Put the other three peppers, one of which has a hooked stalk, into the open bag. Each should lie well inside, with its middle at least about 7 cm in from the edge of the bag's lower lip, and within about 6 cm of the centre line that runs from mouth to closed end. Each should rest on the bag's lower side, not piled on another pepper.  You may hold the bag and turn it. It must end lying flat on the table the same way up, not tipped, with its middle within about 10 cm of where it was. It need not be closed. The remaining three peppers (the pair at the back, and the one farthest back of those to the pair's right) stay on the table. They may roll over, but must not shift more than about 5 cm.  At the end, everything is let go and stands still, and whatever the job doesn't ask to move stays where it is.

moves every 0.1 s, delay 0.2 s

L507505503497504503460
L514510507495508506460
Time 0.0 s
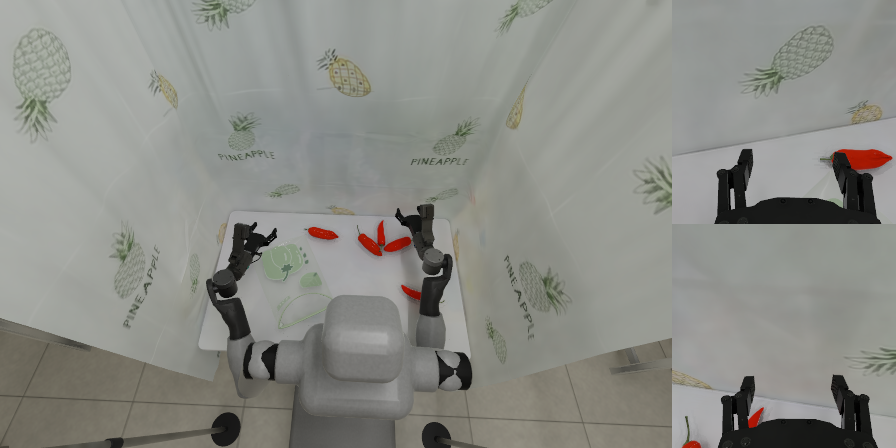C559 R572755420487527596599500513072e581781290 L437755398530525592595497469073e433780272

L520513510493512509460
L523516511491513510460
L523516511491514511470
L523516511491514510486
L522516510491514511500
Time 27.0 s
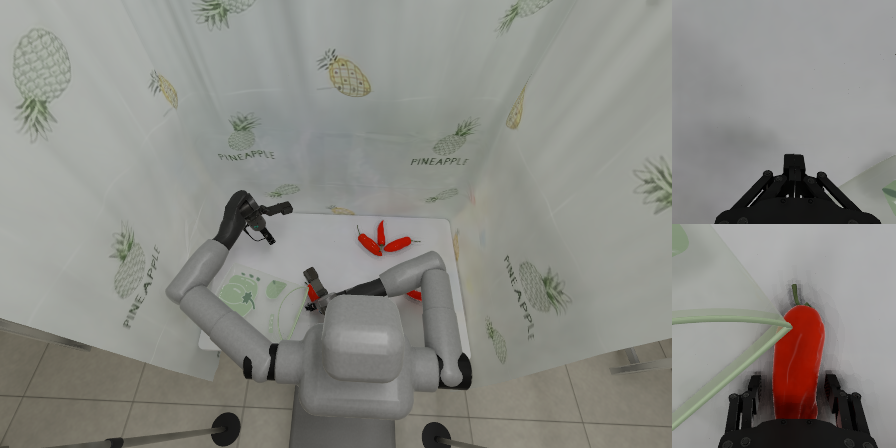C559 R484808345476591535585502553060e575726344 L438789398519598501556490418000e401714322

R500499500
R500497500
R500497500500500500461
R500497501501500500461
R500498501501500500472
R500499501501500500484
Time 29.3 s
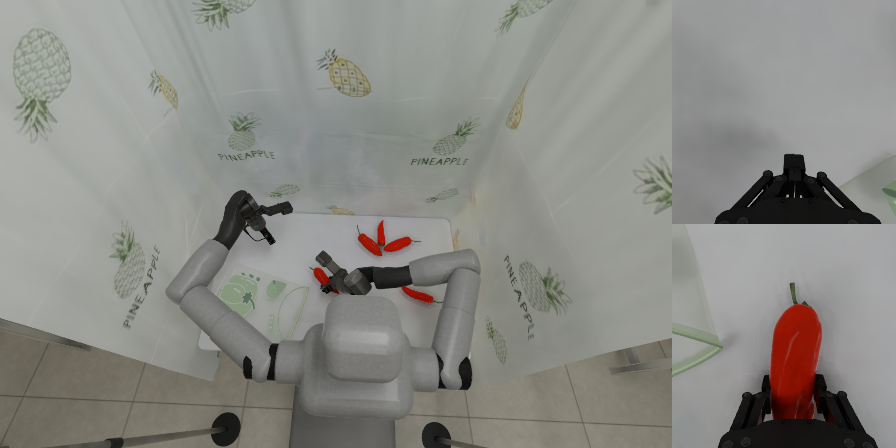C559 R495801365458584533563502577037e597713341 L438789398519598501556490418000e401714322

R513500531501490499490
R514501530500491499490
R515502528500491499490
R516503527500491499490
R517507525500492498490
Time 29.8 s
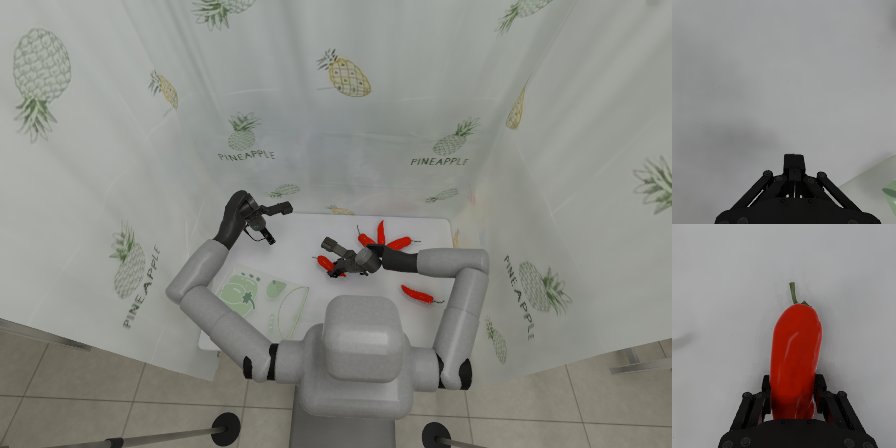C559 R500801379452584524547501588037e599709340 L438789398519598501556490418000e401714322

R516510525500492498490
R513513519499493499490
R512514517500495499490
R507510508500498499519
R503506502500500500519
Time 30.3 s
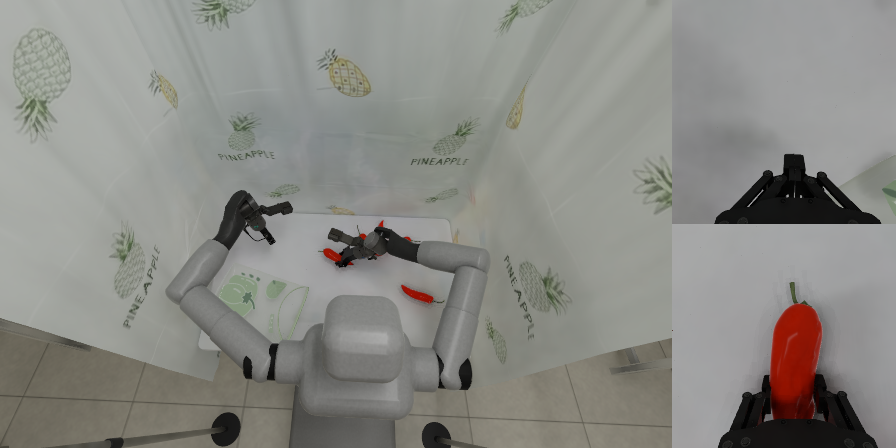C559 R507805390451586517534501594037e598707340 L438789398519598501556490418000e401714322

R500502499500500500515
R500502499
R500502499
R500502499
R500502499
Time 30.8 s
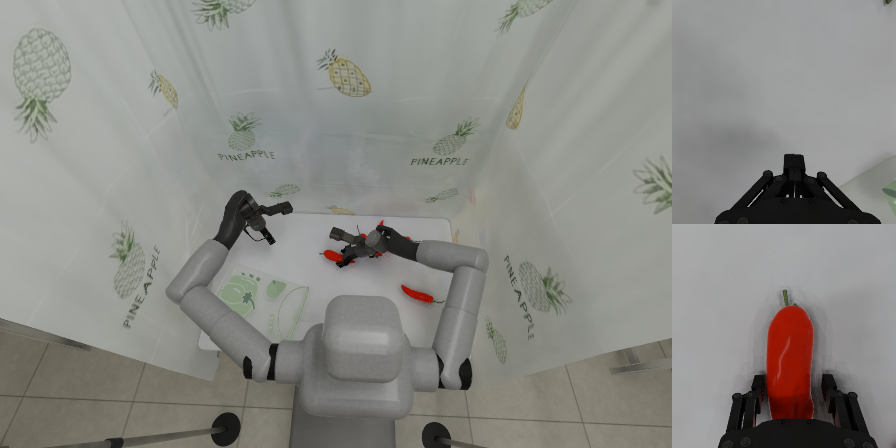C559 R508806390451586517534501594054e598707340 L438789398519598501556490418000e401714322

R501490499
R502477499
R501466500501499503500
R499464499502498506500
R499478499502498505500
R498491500
R499498499
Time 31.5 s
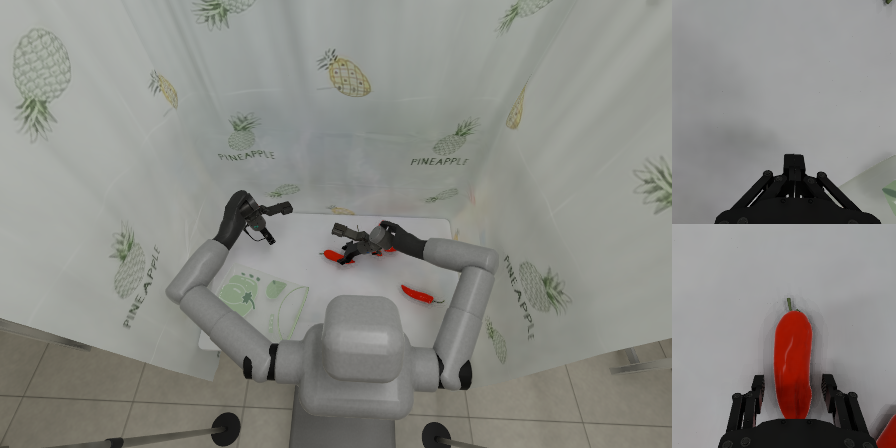C559 R509795390447583517533501594054e601703338 L438789398519598501556490418000e401714322

hold
hold
hold
hold
R491484491502499502486 L503487500500500500540
R484469482504498503486 L507475500500500500540
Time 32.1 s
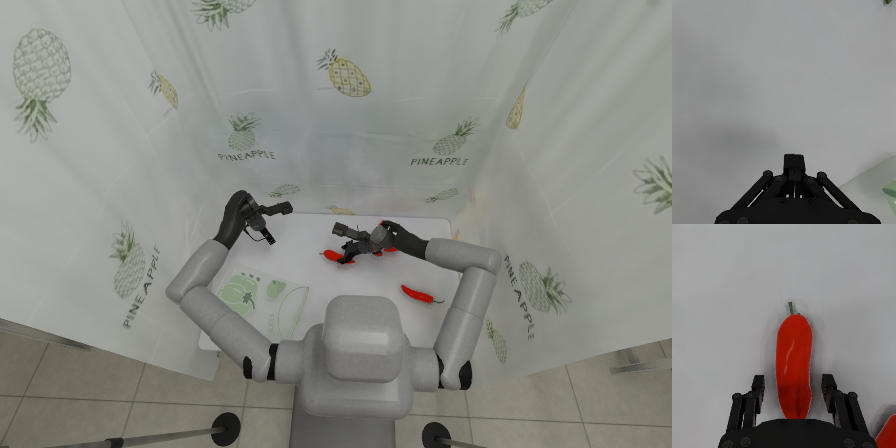C559 R508794389447583517532501595054e603701338 L438789398519598501556490418000e401713323

R476465473504497504490 L510466501500500500540
R474471470504497504500 L510466500500500501540
R478483473503498503500 L507475501501500501532e502478501
R484491481 L504486501501501500519e502480500
R490495487501499501500 L499493500500501501506
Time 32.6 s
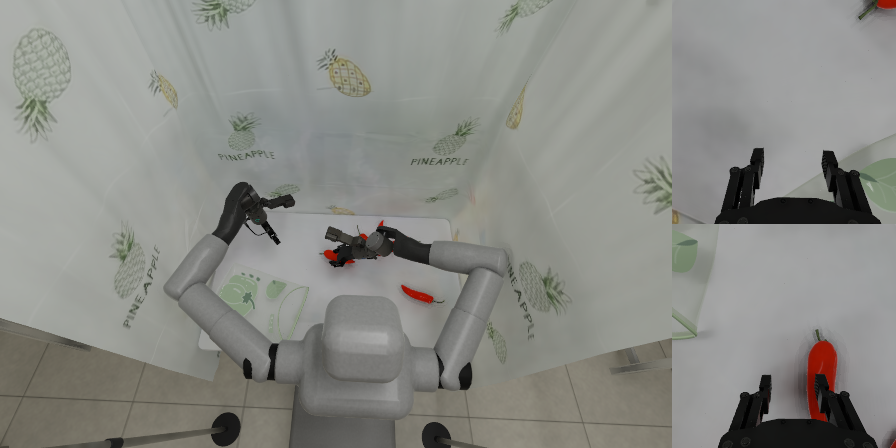C559 R498781378441578521529496596041e605698336 L443776398520598501556489418066e402708323

R491496489 L500494500
R493497491501499501500 L501495500
R494497493 L500496500
R494497494 L500497500e502486499
R494497495501500500500 L500497500e503484499
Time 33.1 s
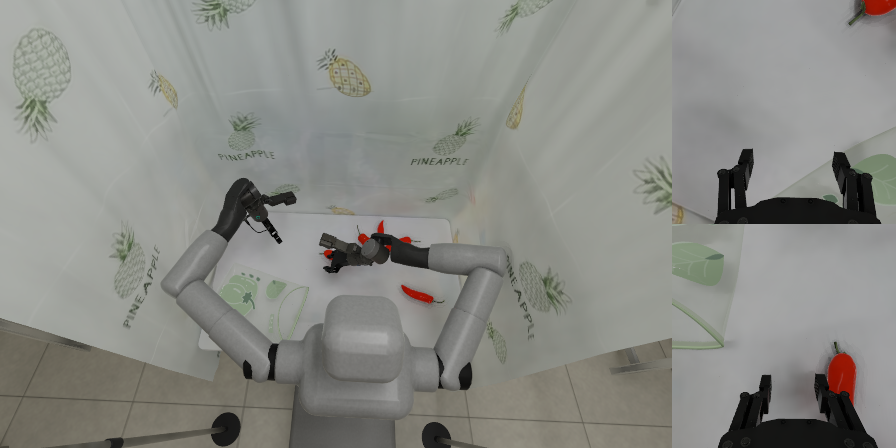C559 R494780373440577521528495596041e604697336 L443773398519598501555490417072e402702323

R494498494 L497496501
R496499494 L499497501
R498499496
Le501494499
Le501494499
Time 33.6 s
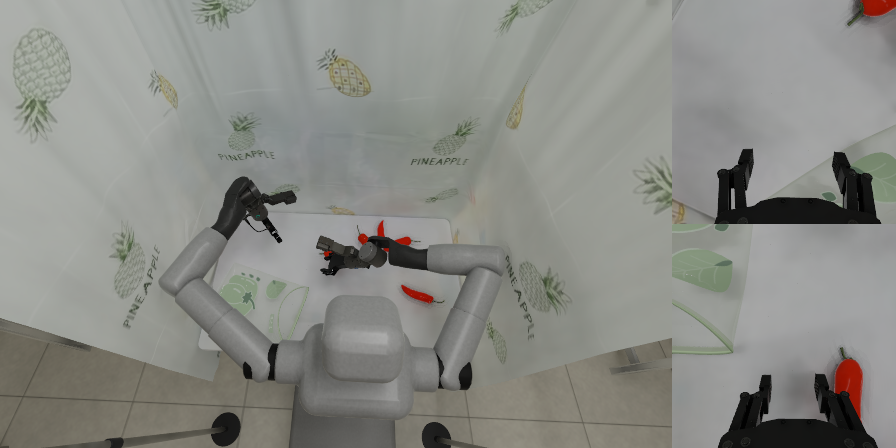C559 R492779371440577522528495596041e604697336 L443772398519598501556490417072e403699323

hold
hold
hold
hold
R498500499500499501500e501502500
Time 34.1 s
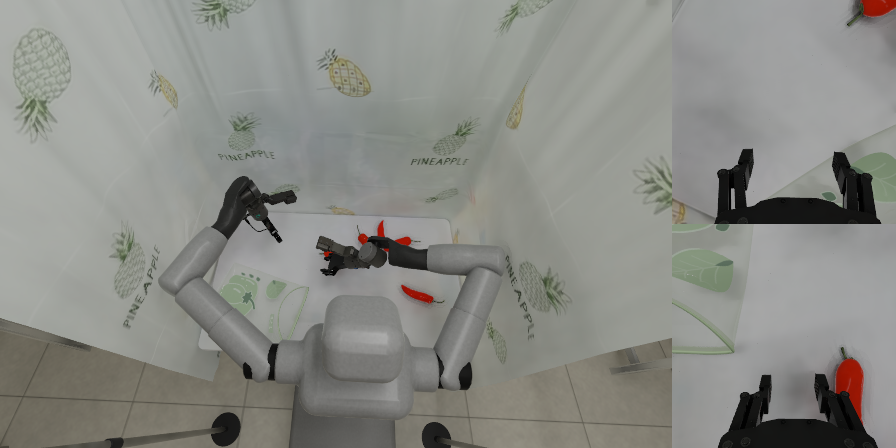C559 R492779371440577522528494596041e604697336 L443772398519598501556490418072e403698323

R495501495501497502500e501505501
R490501490501495503500e501511502
R485502484500493504500e500516503
R480501479500491505500e500521503
R478501475501489506500e500526503
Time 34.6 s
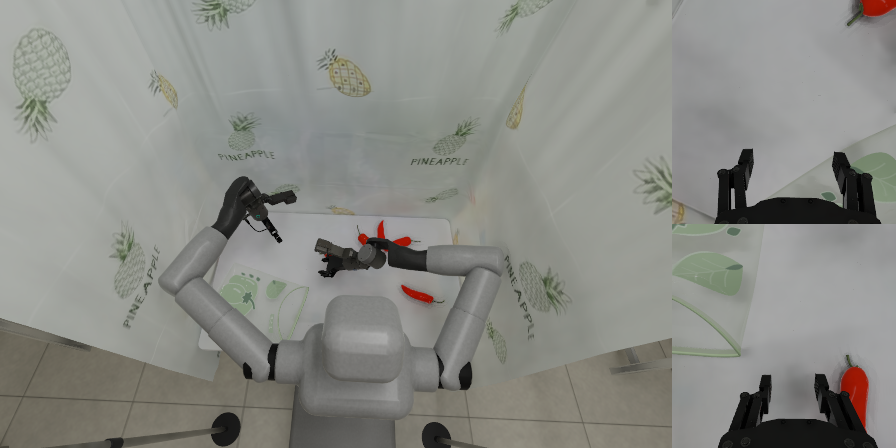C559 R488778367436574519522493597041e604701337 L443772398519598501556490418072e403698323

R475499471501488508500e501530502
R474497469501488509500e501534501
R474495469502487510500e501537499
R476493468503487511500e501539496
R478491470504488511500e501541494
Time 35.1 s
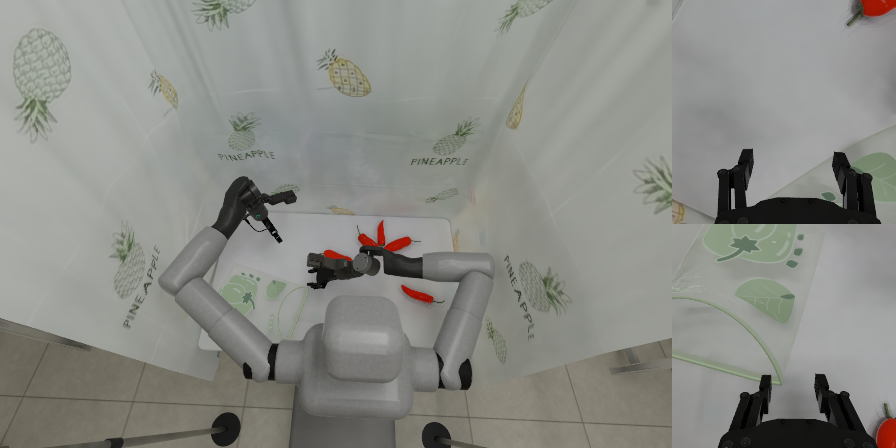C559 R476777354424565507501490600041e604716337 L443772398519598501556490418072e403698323

R480490472505489511500e500543491
R482489475505491511500e500544488
R486489479506492511500e500544484
R489490483507494510500e500544481
R493492488507496509500e500543477
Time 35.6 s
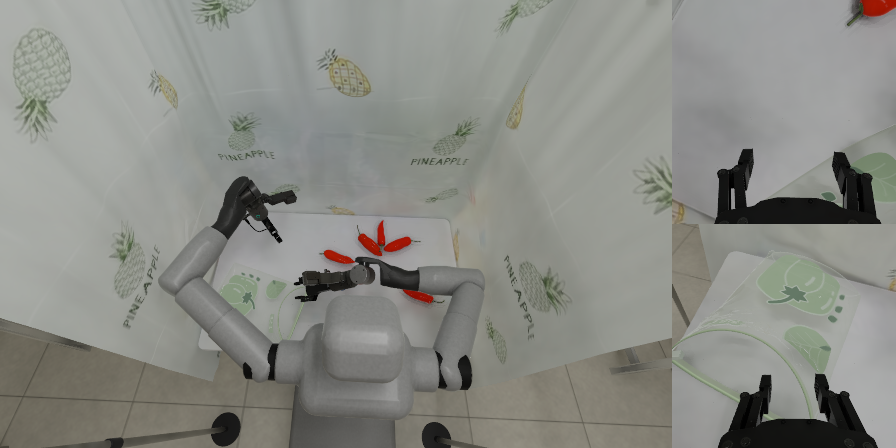C559 R467772341413550498485477596041e604736332 L443772398519598501556490418072e403698323

R497494492507497508500e500541475
R500497498508499506500e500538472
R503501502508501505500e500535470
R506504505507502503500e500533469
R510508507506503501500e500529468
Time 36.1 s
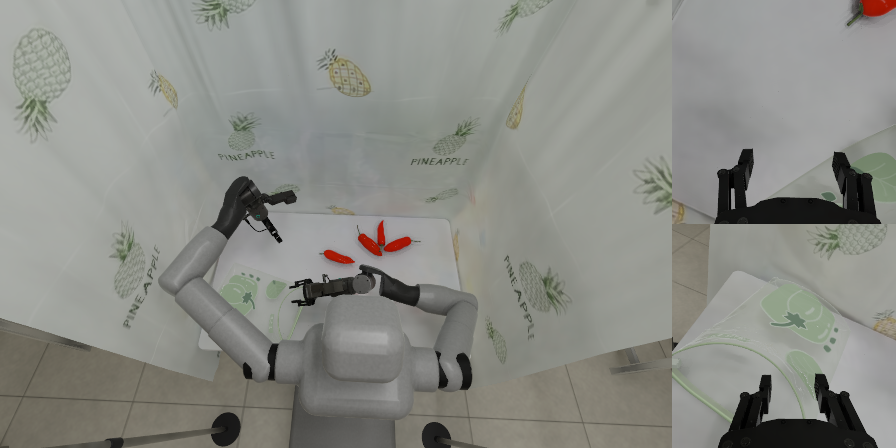C559 R466770339408539502485460590041e604755320 L443772398519598501556490418072e403698323

R512511509506505500500e500526468
R514513509506505499500e500522468
R515515509505505498500e500519470
R515516510504505497500e500516472
R515517508503505496500e499513475
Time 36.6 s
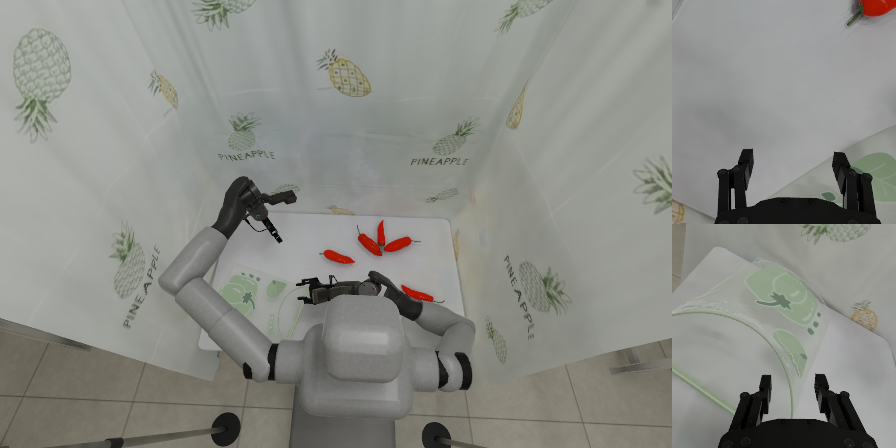C559 R472775344409540514491449585041e603767306 L443772398519598501556490418072e403698323

R514515507502504497500e500510478
R512512504502503497500e500507482
R510510504501503497500e500505487
R506507501e500503492
R503504500e500501496
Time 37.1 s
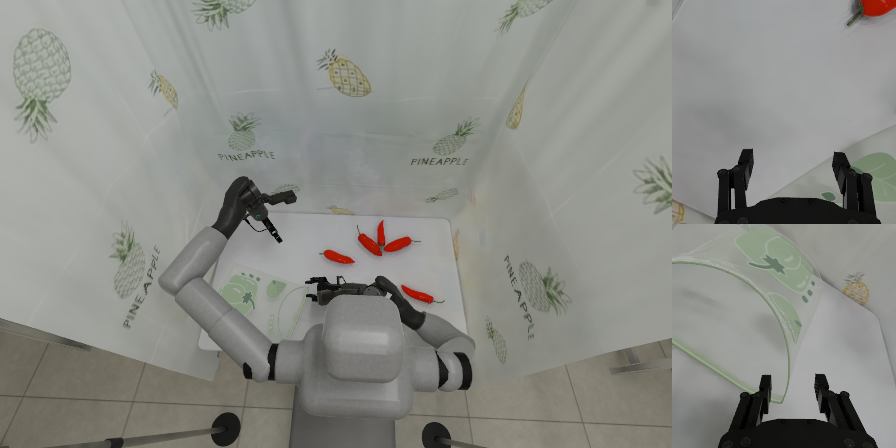C559 R478781348413544522493445583041e603772297 L443772398519598501556490418072e403698323

R501503499
R501502499
R500502499
R500502499
R500502499
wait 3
R491507503500500500495
R483511505500500500495
R486509504500500500495
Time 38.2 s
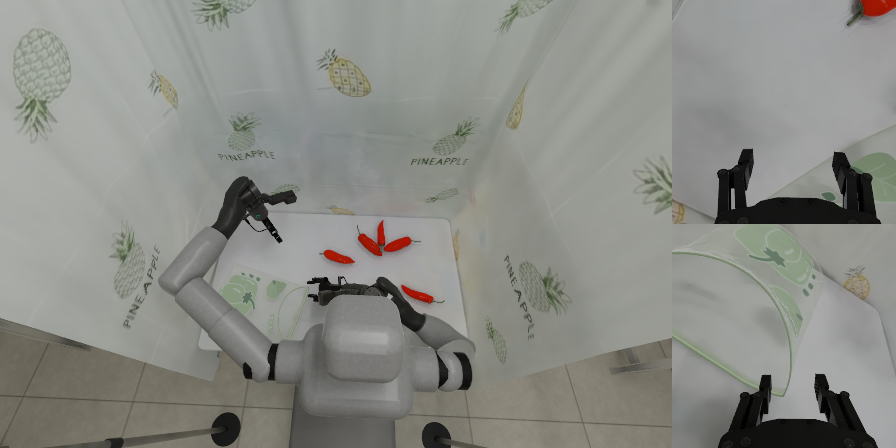C559 R478783349413545522493445584040e602773295 L443772398519598501556490418072e403698323

R489506504501500500494
R489506505501500500494
R488506504500500500494
R491504505
R494503503
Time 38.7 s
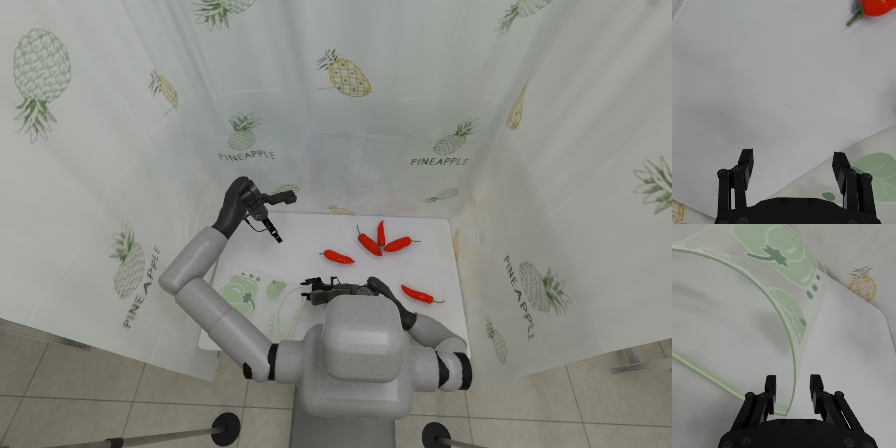C559 R471788350413545522493446584031e597774297 L443772398519598501556490418072e403698323

R495502503501500500495
R494502503501500500495
R493503504
R493503503
R496502502
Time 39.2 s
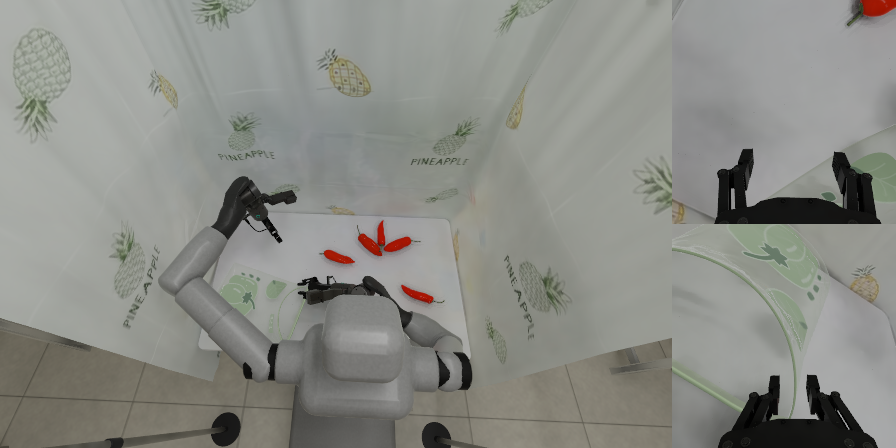C559 R468789351413545522493445583025e594775298 L443772398519598501556490418072e403698323

R498500502500500500495
R499499502500500500495
R500498501500500500494
R500499501500500500494
R500499501500500500494
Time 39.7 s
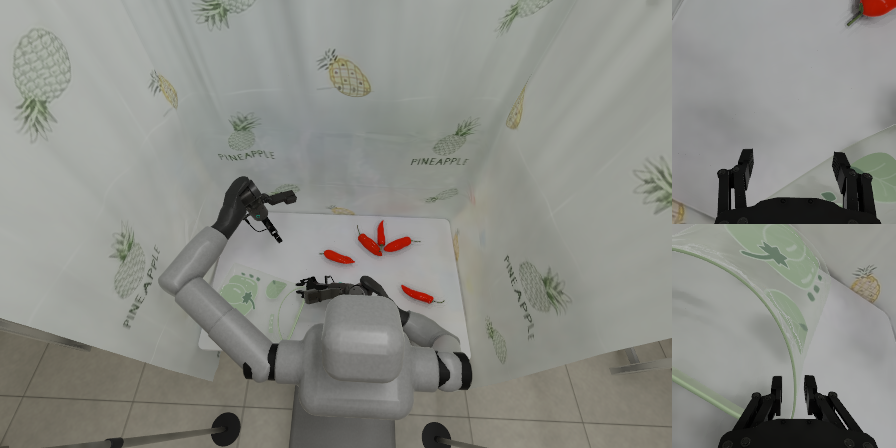C559 R467790352413545522493445583020e593775299 L443772398519598501556490418072e403698323

R500499501500500500494
R500499500500500500494
R500500500500500500495
R500500500500500500495
R500500500500500500495
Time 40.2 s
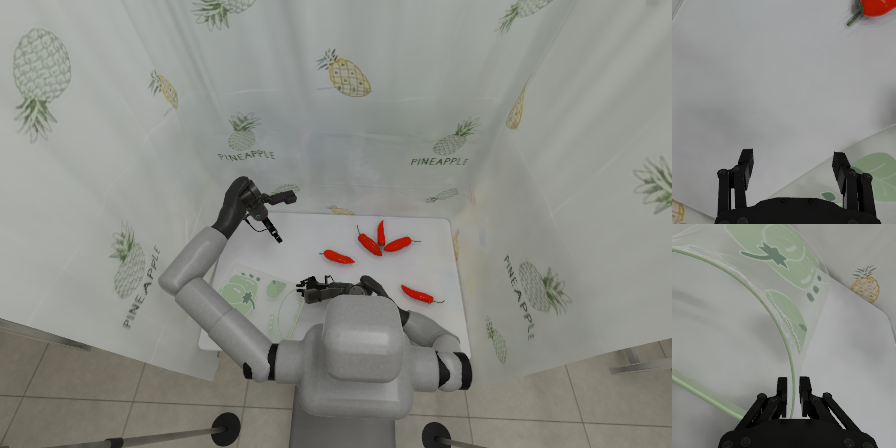C559 R467790352413545522493445583010e593775299 L443772398519598501556490418072e403698323

R500500500500500500495
hold
hold
hold
R500500500500500500507
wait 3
R506499505
R511497511
R519497521
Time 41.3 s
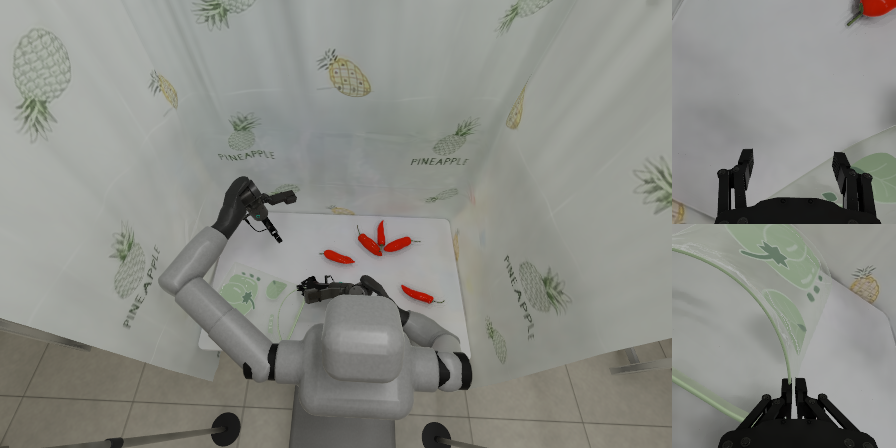C559 R467790352413545522493446584004e594775300 L443772398519598501556490418072e403698323

R524498527
R527499529
R524499526
R518500521
R515500517
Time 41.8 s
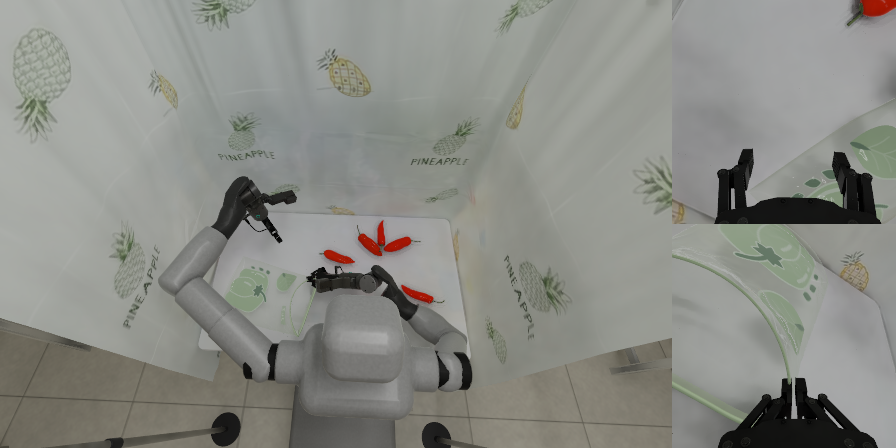C559 R478789363413545522493446584004e598772302 L443772398519598501556490418072e403698323

R512500514
R511500512
R509500510
R507500508
R504500505
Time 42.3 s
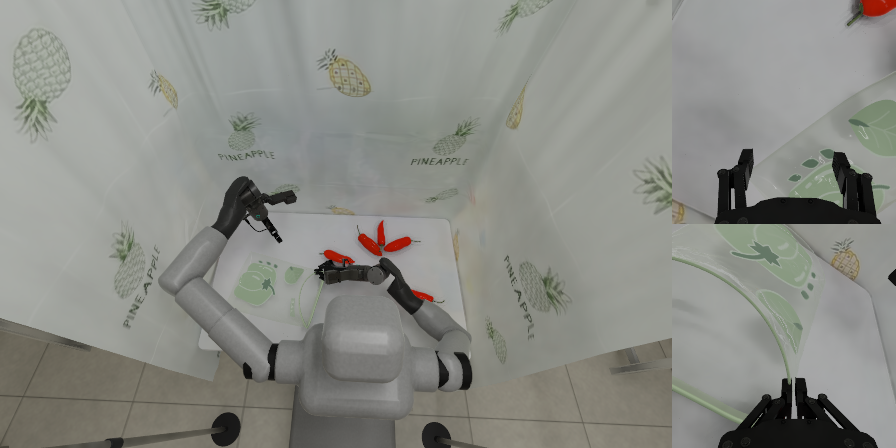C559 R483789369413545522493446584004e600770303 L443772398519598501556490418072e403698323

R504500505
R506500506
R507500507
R506500507
R503500504
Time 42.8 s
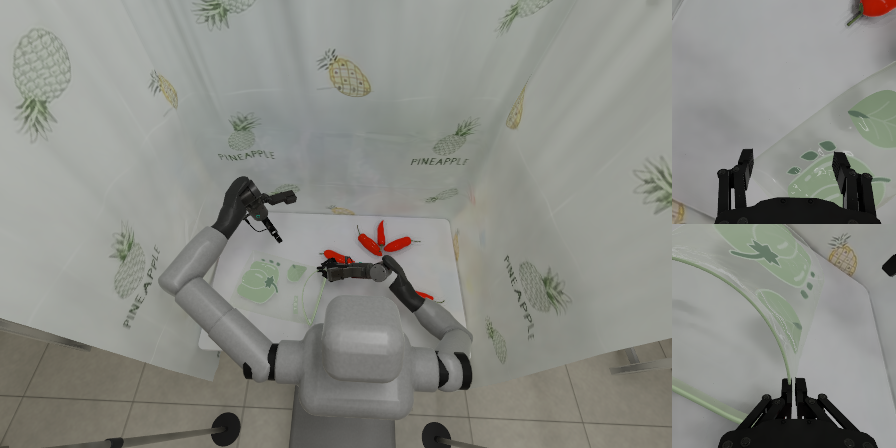C559 R486789371413545522493445584004e601770303 L443772398519598501556490418072e403698323

R502499502
hold
hold
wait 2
R500500501500500500519
R500500501500500500519
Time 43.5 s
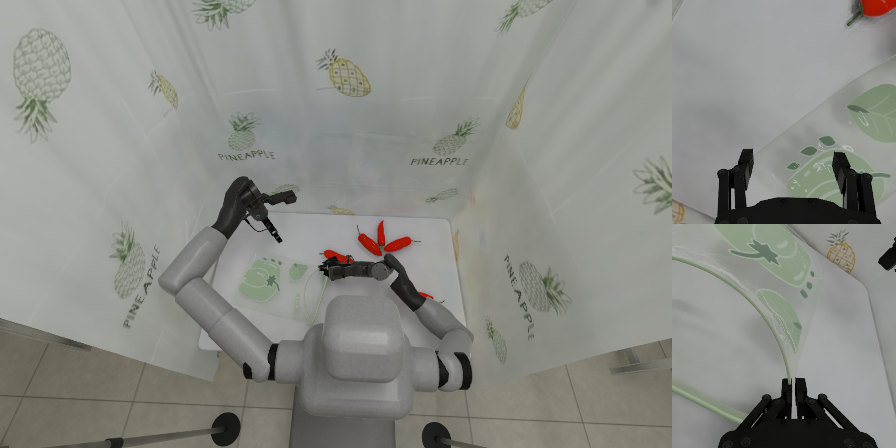C559 R487789372413545522493445584004e602769303 L443772398519598501556490418072e403698323

R507496499500500500522
R514492497500500500511
R521489495500500500516
R525488492500500500511
R518494503495503499535
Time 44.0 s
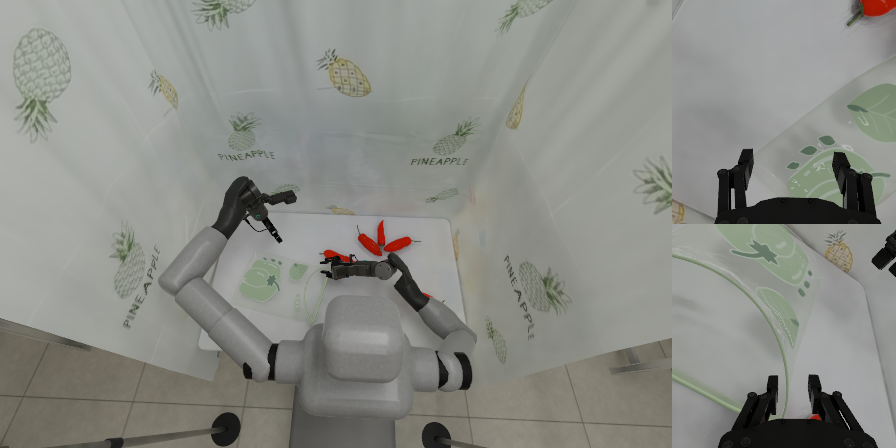C559 R492787371413545522493445583033e604768303 L443772398519598501556490418072e403698323

R507501514490506498529
R507505522486508498519
R512505523484509498500
R520506523483511498500
R524505521483510499500
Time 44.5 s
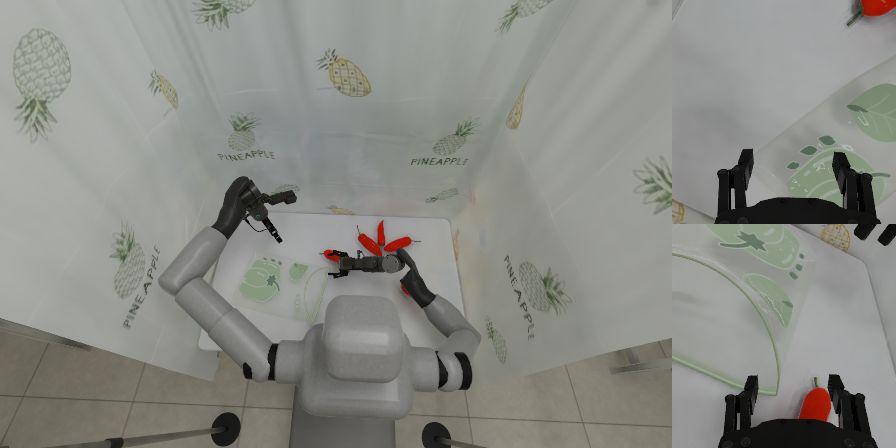C559 R499787377417552521500462593067e606766304 L443772398519598501556490418072e403698323

R529506518484510500500
R530506516486509500500
R524506510490506500500
R519506506493505500500
R516508503494504500500
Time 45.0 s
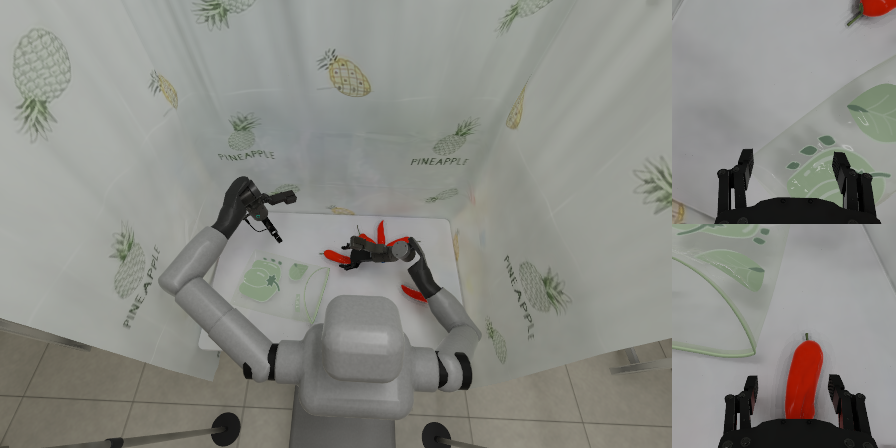C559 R511789385420557519514487598067e607765306 L443772398519598501556490418072e403698323

R514509502494503500500
R512509501495503500500
R510507500496503500500
R508506500497502500500
R507505500497502501500
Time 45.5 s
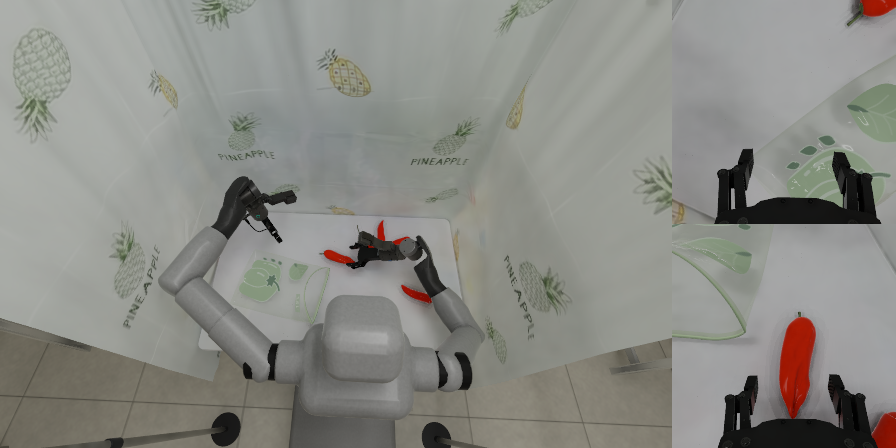C559 R517792386421559519520495598067e609764305 L443772398519598501556490418072e403698323

R507506500497502501500
R508506500497501500500
R506505500
R503502501
hold
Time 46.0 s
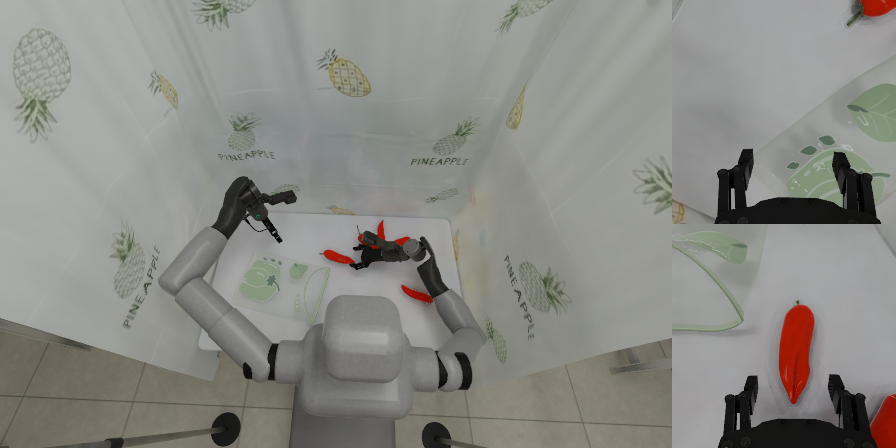C559 R520794386421559518522499598067e609764304 L443772398519598501556490418072e403698323

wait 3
R490510501499503500500
R480520503499505500500
R475527501499505500500
R476528502499505500500
R481522502499503500500
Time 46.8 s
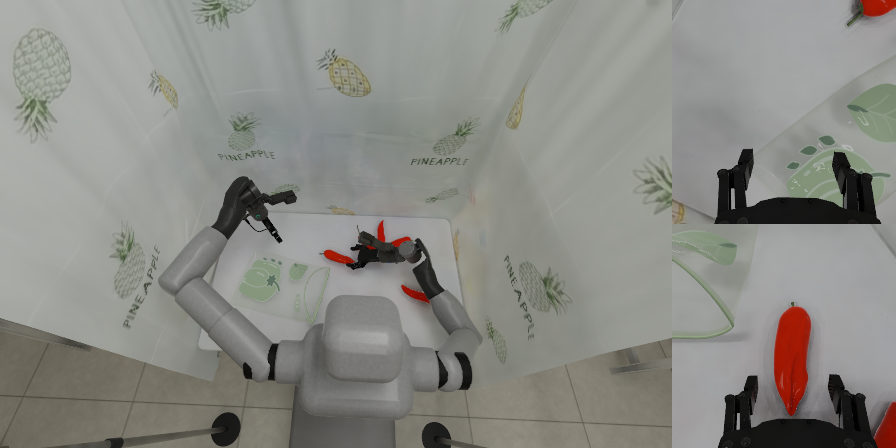C559 R515799388422558523527499596067e606767304 L443772398519598501556490418072e403698323

R485518501
R493510501500500499460
R497504500500500499460
R499500500500500500467
R499501500500500500484
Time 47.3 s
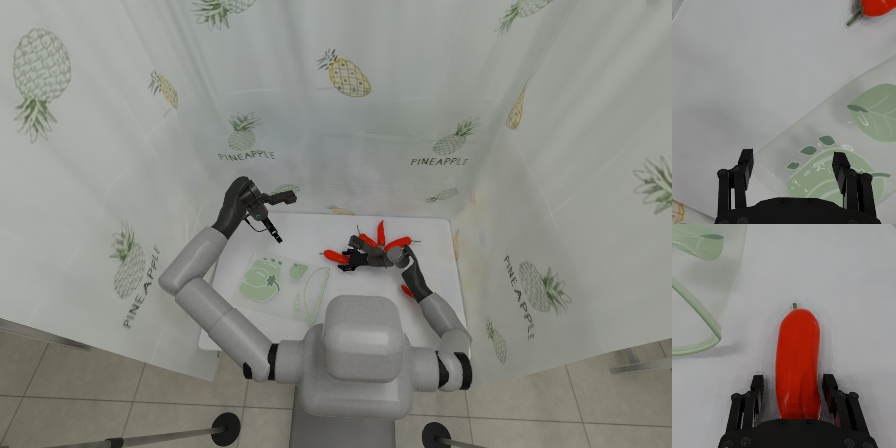C559 R509806388423559524529500596039e600770304 L443772398519598501556490418072e403698323

R499501500500500500485
R499500500500500500485
R500492500
R500484500
R500473500
R500468501
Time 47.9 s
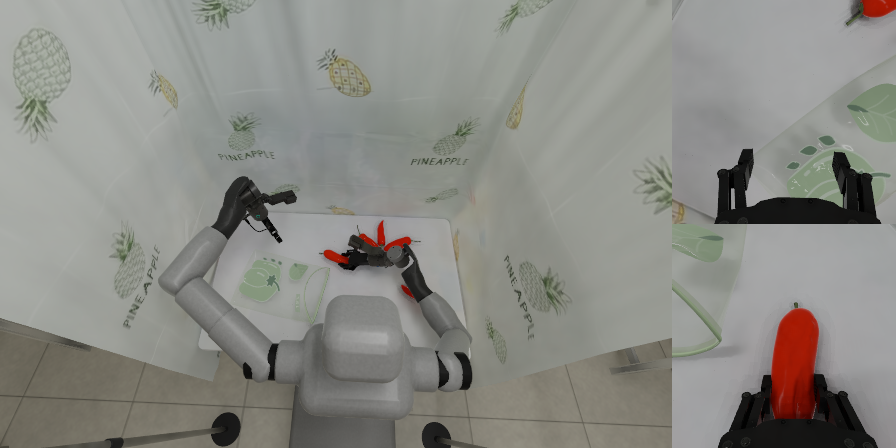C559 R509804388423559524530500596038e601769305 L443772398519598501556490418072e403698323

R500478501
R500491501
hold
hold
hold
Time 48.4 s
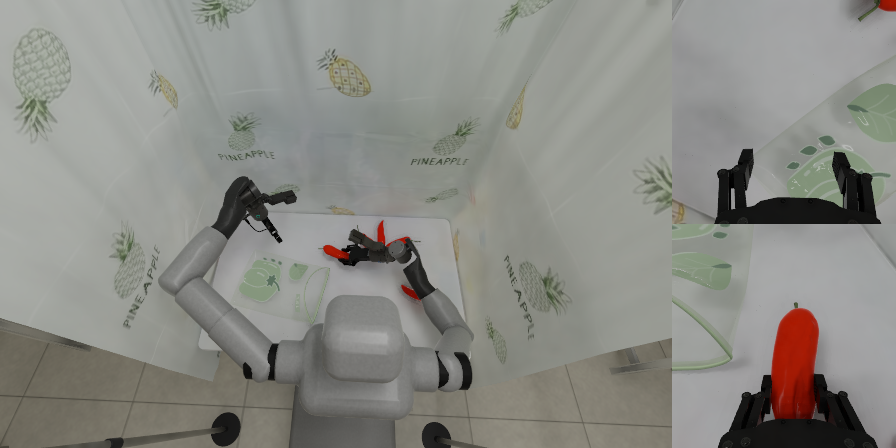C559 R509796389423559524529500596038e602769303 L443772398519598501556490418072e403698323

R504493488499505503490
R508486477499509505490
R508483468500511507490
R507481467501511508490
R505486473501508506490
R503488473501507506490
R501486469502508507490
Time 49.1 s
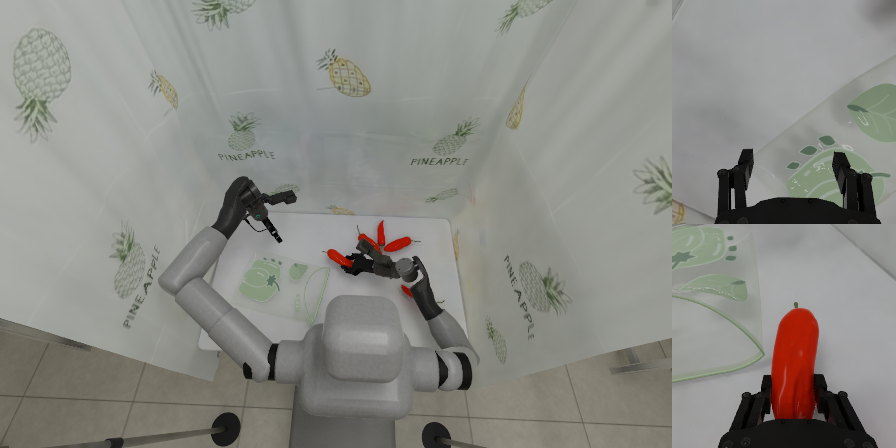C559 R512788376422551537545504589038e605773286 L443772398519598501556490418072e403698323

R499489471501506506490
R499494470502503506490
R500497467503501506490
R500501469501500505490
R500505470500499504490
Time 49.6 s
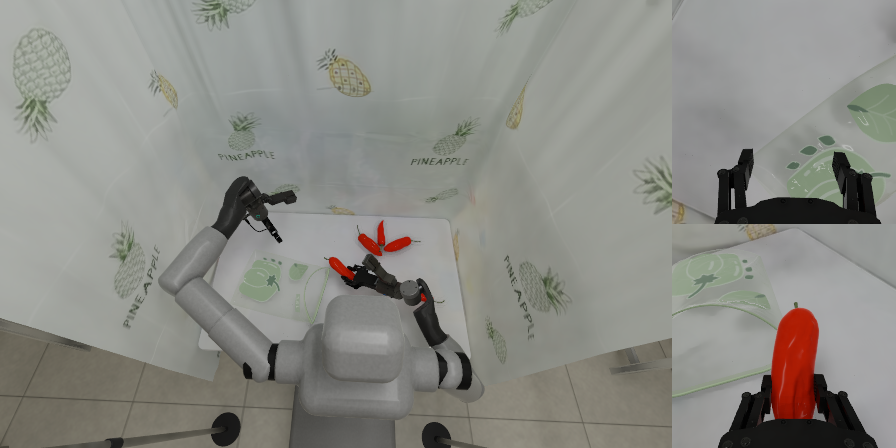C559 R512784361421540545552505586038e606774266 L443772398519598501556490418072e403698323

R499509468501497503490
R498510471500497502490
R491513479499496500490
R485514484499495499490
R484515485498495499490
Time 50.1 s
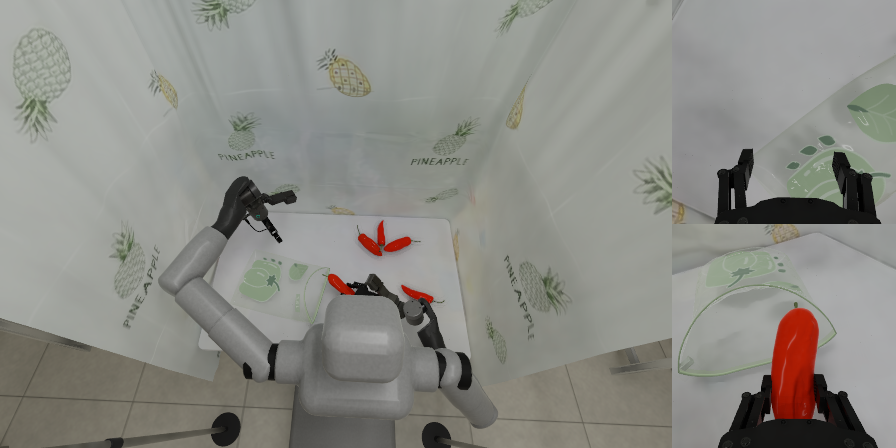C559 R511787348417537542548507588038e608770254 L443772398519598501556490418072e403698323

R489509491499496499490
R489506497499497498490
R489505501
R489504501500498499490
R492505501500498498490
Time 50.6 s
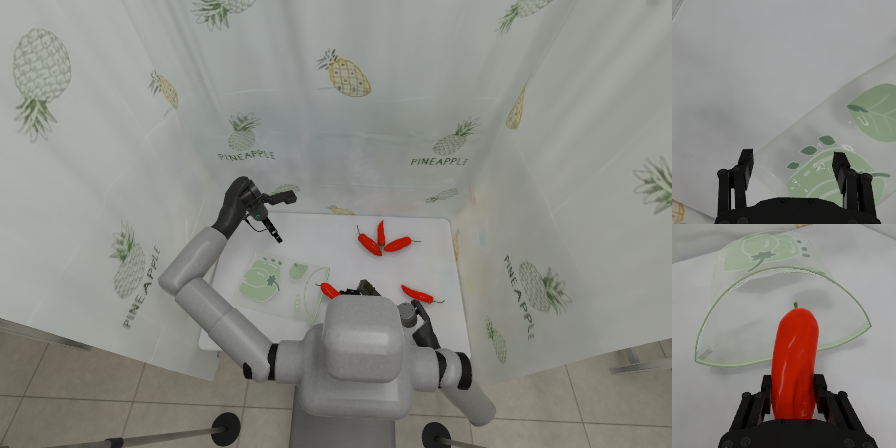C559 R504792344415540536542508590038e607771256 L443772398519598501556490418072e403698323

R493504502
R493503501499499499490
R493504501499499498490
R493503502
R495501501
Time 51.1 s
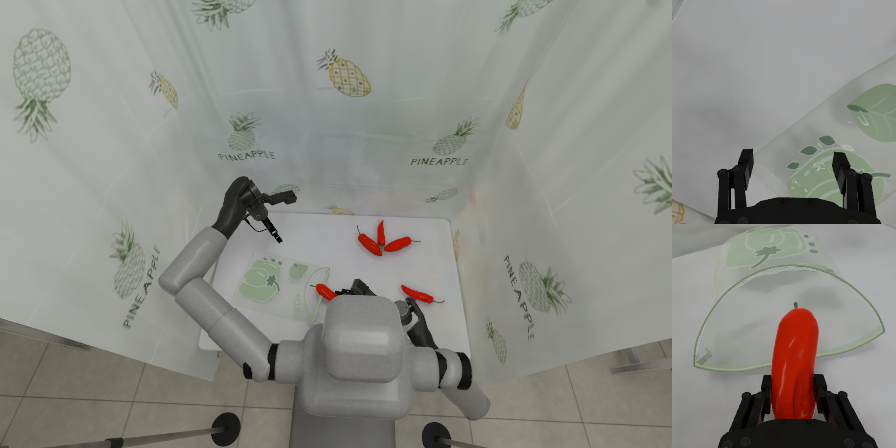C559 R501794344416543533540508591038e605773259 L443772398519598501556490418072e403698323

R498501501
hold
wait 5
R486504504499497498490
R472508507499495497490
R478504505500496498490
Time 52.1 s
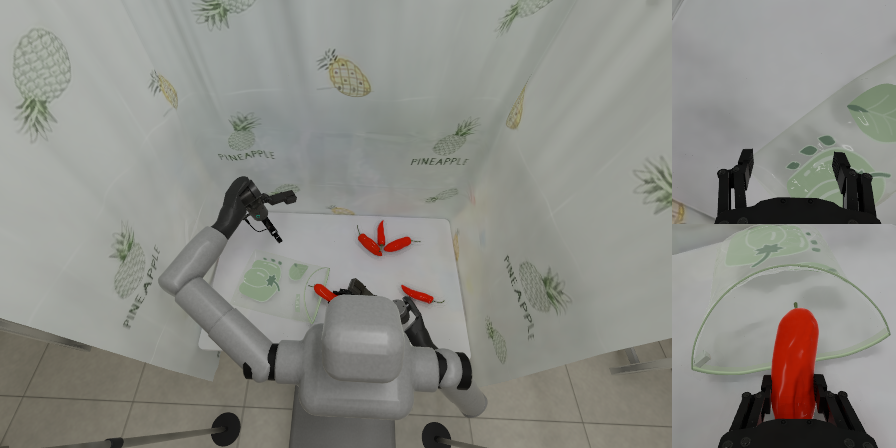C559 R498796345416545532539508592038e603775262 L443772398519598501556490418072e403698323

R478505504500496499490
R471507507499496498490
R474506506499496498490
R474505506500496499490
R470507508500496499490
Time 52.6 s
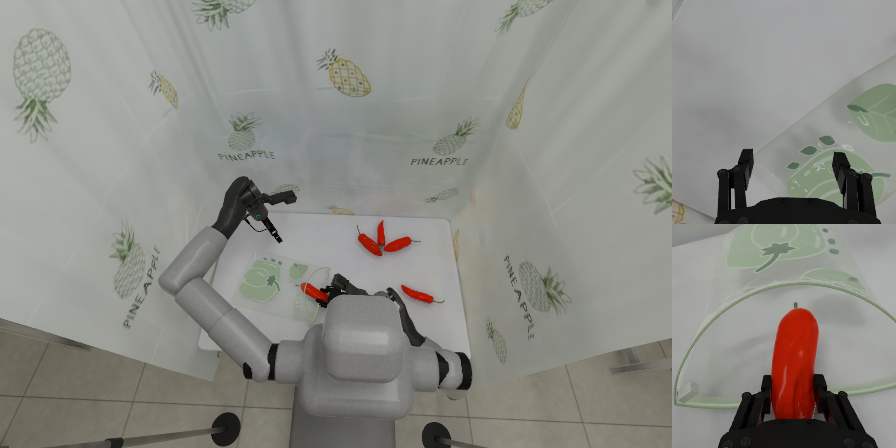C559 R485798348416547526533507594038e594779274 L443772398519598501556490418072e403698323

R477505504
R477504505500497500490
R471506508501496501490
R477502506501497501490
R481504505500498500490
